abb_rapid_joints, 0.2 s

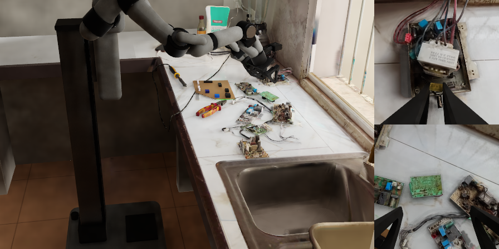R joints -45 20 -29 -76 42 67 -2, 661 -125 120, 45 21 -87, 43 -90 0, 88. L joints -25 -19 10 -62 -14 48 0, 719 116 26, 67 -1 -74, -2 -100 -1, 17. Torso joints 703. Base. Camera 80 -1849 814, 13 88 -45, 99 -15 0
T_ROB_R: MoveAbsJ [-45.1,19.5,-29.0,-75.7,42.4,66.7,-2.3], vmax, fine, tool0;
T_ROB_R: g_MoveTo 88.3;
T_ROB_L: MoveAbsJ [-25.4,-18.9,10.3,-61.6,-13.9,47.5,-0.4], vmax, fine, tool0;
T_ROB_L: g_MoveTo 16.9;
Set_torso [703.3];
Set_base [0.0,0.0,0.0];

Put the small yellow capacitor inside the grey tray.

T_ROB_R: g_MoveTo 89.2;
T_ROB_L: MoveAbsJ [-25.4,-19.2,10.4,-61.2,-14.0,47.1,-0.5], vmax, fine, tool0;
T_ROB_L: g_MoveTo 4.0;
